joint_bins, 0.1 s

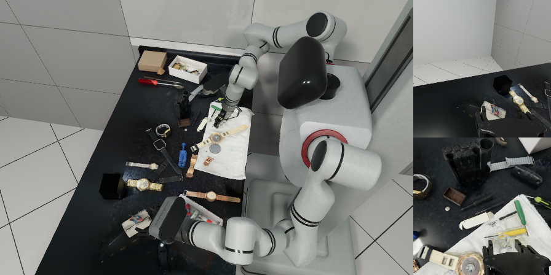R joints 45 96 -136 -108 -138 -102 293, 278 -190 23, 18 -17 -97, -59 -81 3, 51. L joints -10 -114 46 114 129 91 -149, 422 323 186, 76 -23 -60, -28 -96 1, 63. Camera 211 563 966, 10 -57 -82, -98 -17 0

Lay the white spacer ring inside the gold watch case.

128 128 128 128 128 129 127 155 128 128 128 128 128 128 128 255
